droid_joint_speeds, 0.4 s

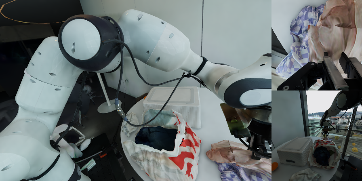R joints -8 42 -22 -88 18 128 17, 636 -308 114, -1 -1 -100, 80 60 -1, 26. Camera 205 -387 557, 36 84 -40, 86 -46 -20

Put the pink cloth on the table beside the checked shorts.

[-0.05, 0.04, 0.02, -0.08, 0.03, 0.13, -0.08, 1.00]
